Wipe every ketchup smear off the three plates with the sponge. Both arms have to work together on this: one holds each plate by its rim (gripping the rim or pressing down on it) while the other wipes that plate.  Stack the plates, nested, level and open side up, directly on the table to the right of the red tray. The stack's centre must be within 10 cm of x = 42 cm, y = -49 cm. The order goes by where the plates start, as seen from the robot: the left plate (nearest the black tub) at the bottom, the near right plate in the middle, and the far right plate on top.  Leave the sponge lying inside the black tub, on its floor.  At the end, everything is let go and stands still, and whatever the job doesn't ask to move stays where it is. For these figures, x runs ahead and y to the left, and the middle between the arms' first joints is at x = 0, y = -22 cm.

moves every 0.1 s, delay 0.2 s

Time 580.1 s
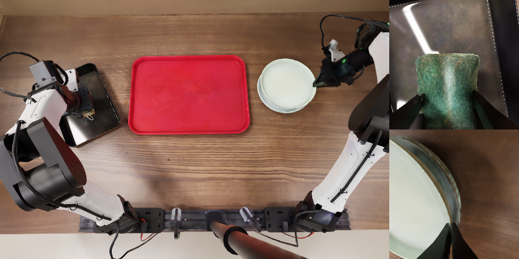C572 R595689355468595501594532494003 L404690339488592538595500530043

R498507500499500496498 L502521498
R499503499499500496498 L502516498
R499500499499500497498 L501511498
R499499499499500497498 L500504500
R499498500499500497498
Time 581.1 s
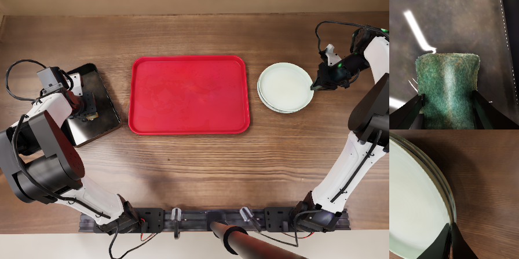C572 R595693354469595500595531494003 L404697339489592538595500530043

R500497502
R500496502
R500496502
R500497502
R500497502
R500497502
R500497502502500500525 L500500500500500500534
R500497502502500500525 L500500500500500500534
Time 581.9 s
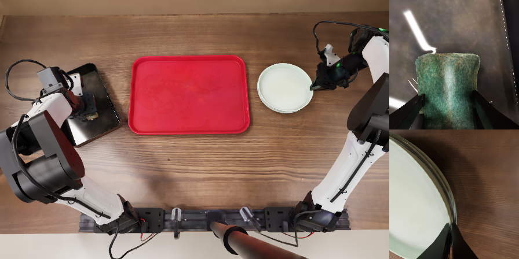C572 R595693354470596499595529493003 L404697339489592538595500530043

R500497500501500500516 L500500500500500500519
R500497500
R500497500
R500498500
R500492500 L500494500
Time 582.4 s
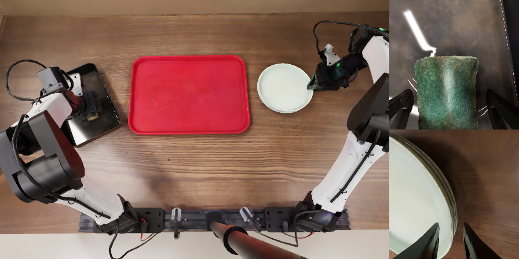C572 R595693354471596499595529493026 L404697339489592538595500530076

R500487499 L500487500
R500469501 L500469500
R501451504 L498450504
R507438501504500499500 L494426509507500503500
R511435493505500499500 L491410512510500505500
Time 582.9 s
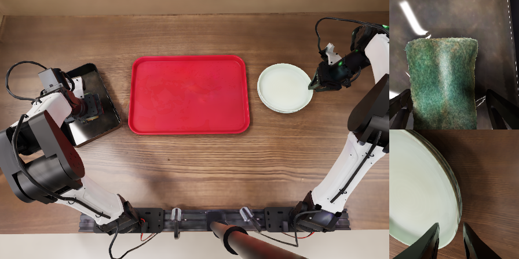C572 R594688352470595496595530493026 L406697335492595531595498530076

R515449482505500499500 L492418503510500505500
R520465477505500499500 L493432495509500505500
R520481476 L495451491507501504500
R515494476 L494461493506501503500
R508504484496498501500 L494469499506501503500
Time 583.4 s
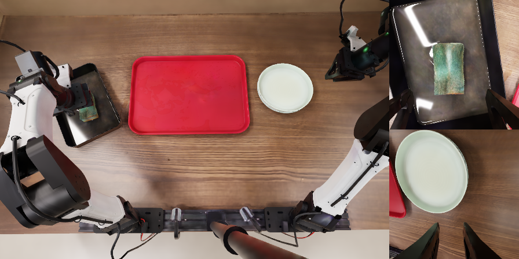C572 R597665348471596503596529494026 L406676333491594533596499530076

R505506490496498501500 L495473503507501503500
R504506493497499501500 L495475505507500503500
R504506494 L495475504506500503500
R504506494497499501500 L494476504506500503500
R505506494497499501500 L494476504506500503500
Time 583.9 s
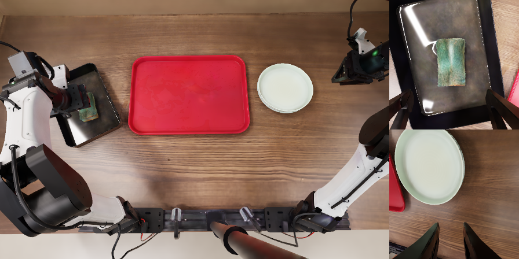C572 R599663344471596503596529494026 L406673331491594533596499529076

R505506495 L495479504506500503500
R504506497 L498487503504500502500
R502506498 L500496501
R500505498
R500505499
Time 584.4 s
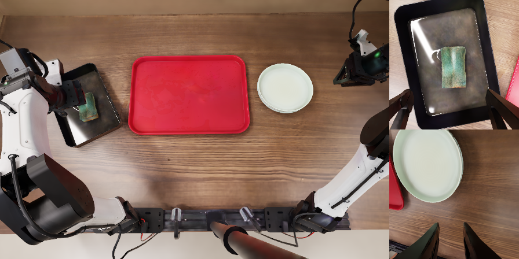C572 R600663343471596502595529495026 L405667332489592538596500529076

R500505499
R501504500
R501504500
R500503501
R500502501
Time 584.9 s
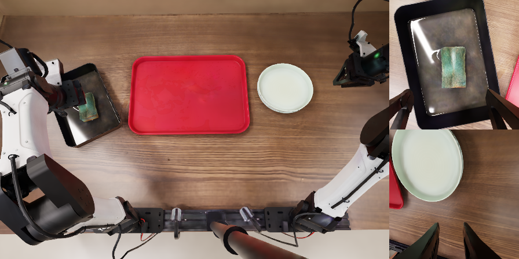C572 R600664343471596501595529495026 L405667332489592539596500529076

hold
hold
hold
hold
hold
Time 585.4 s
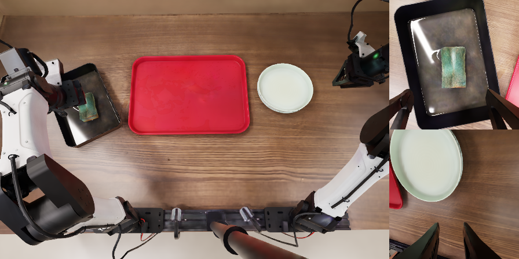C572 R600665342470595500595530495026 L405667332489592539596500529076

hold
hold
hold
hold
hold
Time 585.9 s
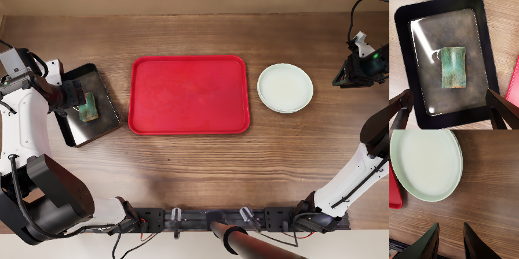C572 R600665342470595500595530495026 L405667332489592539596500529076

hold
hold
hold
hold
hold
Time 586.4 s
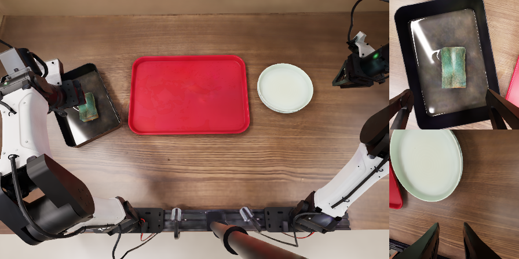C572 R600665342470595500595530495026 L405667332489591539596500529076

done
